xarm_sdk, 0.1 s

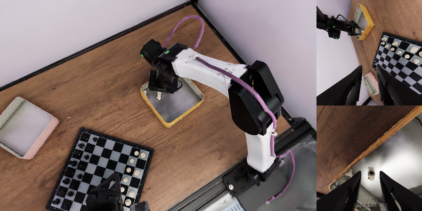R 425 -193 35, 13 8 -99, -58 -80 -14, 39. L 197 79 206, 59 -49 -65, -57 32 -76, 29. Camera 152 -9 750, 29 -19 -94, -52 -86 2
right.set_servo_cartesian([425.2, -193.2, 34.8, -171.9, -3.0, -36.4])
right.set_gripper_position(385)
left.set_servo_cartesian([197.3, 78.9, 206.4, -130.4, -5.0, -125.6])
left.set_gripper_position(291)

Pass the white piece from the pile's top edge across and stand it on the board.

right.set_servo_cartesian([422.4, -193.0, 25.0, -172.4, -3.2, -36.4])
right.set_gripper_position(392)
left.set_servo_cartesian([197.3, 78.8, 206.5, -130.4, -5.0, -125.6])
left.set_gripper_position(302)
